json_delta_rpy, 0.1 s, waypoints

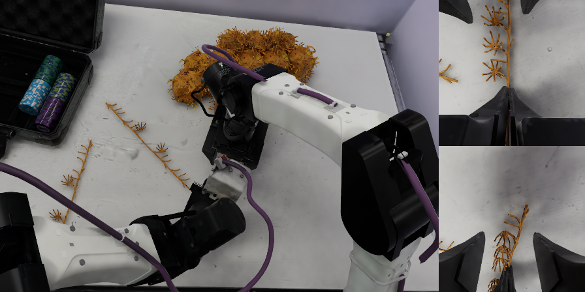R 333 -124 36, 15 -8 -99, -33 -94 3, 55. L 244 -90 24, 73 -40 -56, -48 -87 -1, 4. Camera 3 1 717, 47 -14 -87, -5 -99 13

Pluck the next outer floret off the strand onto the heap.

{"right": {"position": {"x": 0.6, "y": 5.4, "z": 1.6}, "rotation": {"roll": 0.4, "pitch": -0.7, "yaw": -1.0}}, "left": {"position": {"x": -0.3, "y": -0.2, "z": -0.1}, "rotation": {"roll": 0.3, "pitch": -0.3, "yaw": -0.2}, "grip": 0.00}}
